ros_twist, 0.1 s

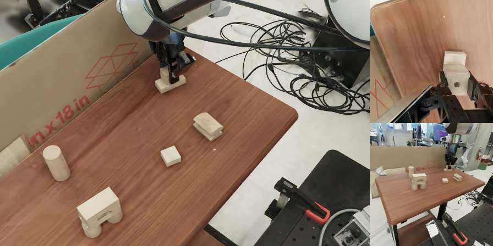R 679 -151 34, 0 1 -100, -98 22 0, 29. Camera 199 333 749, 41 -45 -79, -74 -67 0

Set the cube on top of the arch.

twist: {linear: {x: -0.013, y: 0.033, z: 0.122}, angular: {x: 0.00, y: 0.00, z: 0.00}}
gripper: {position: 0.000}
